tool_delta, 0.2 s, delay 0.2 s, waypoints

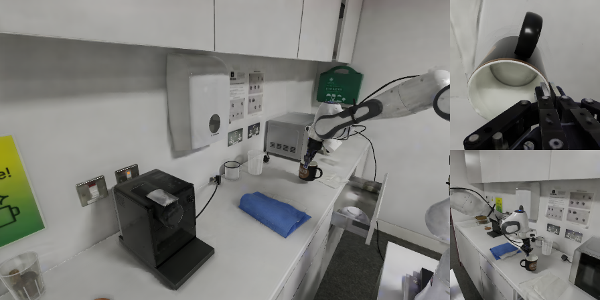R 426 475 1033, -14 98 15, -63 2 -77, 5. Camera 594, 0 35 94, 100 0 0

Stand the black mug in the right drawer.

R536447485500499500495
